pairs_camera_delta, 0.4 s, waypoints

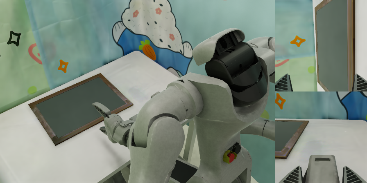R 113 36 1319, -62 -18 76, 74 -45 50, 66. L -153 100 1133, -56 -22 80, 19 90 39, 101. Camera 961, 0 -74 -67

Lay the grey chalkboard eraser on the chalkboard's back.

R: position x=-154 y=-18 z=-9 rotation rx=+0.4 ry=-9.4 rz=-8.3 grip=-30 | L: rotation rx=+0.0 ry=+0.1 rz=+0.0 grip=+1
